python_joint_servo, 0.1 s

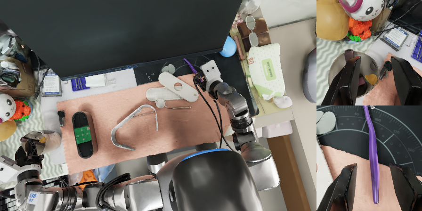R joints -19 -17 1 -26 19 74 5, 302 -131 38, 65 23 -72, 32 -95 -1, 36. L joints -1 56 76 -2 -12 78 -45, 178 480 180, 80 33 -51, 47 -87 17, 35. Camera 162 64 743, 8 -2 -100, -22 -98 0
right.servo_j([-0.339, -0.302, 0.024, -0.453, 0.338, 1.285, 0.079])
right.gripper.move(0.036)
left.servo_j([-0.015, 0.977, 1.332, -0.040, -0.215, 1.354, -0.782])
left.gripper.move(0.035)

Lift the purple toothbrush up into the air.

right.servo_j([-0.333, -0.312, 0.037, -0.423, 0.329, 1.244, 0.094])
left.gripper.move(0.036)
